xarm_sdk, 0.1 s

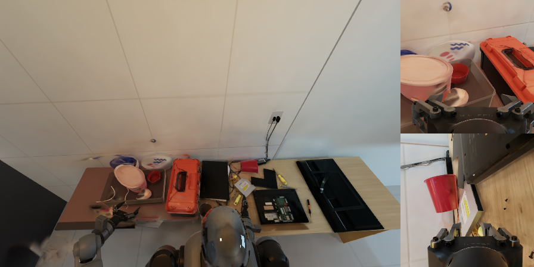R 395 -270 43, 93 -20 -31, -30 8 -95, 37. L 302 461 273, 78 -30 -55, -36 -93 0, 103. Camera -75 68 1272, 68 -3 -73, -5 -100 -1
right.set_servo_cartesian([394.8, -270.5, 43.3, -108.2, 0.6, -102.5])
right.set_gripper_position(305)
left.set_servo_cartesian([301.6, 461.0, 273.5, -179.7, -56.4, -21.5])
left.set_gripper_position(850)

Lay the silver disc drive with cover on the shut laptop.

right.set_servo_cartesian([439.4, -282.4, 28.4, -108.1, 0.2, -102.5])
right.set_gripper_position(306)
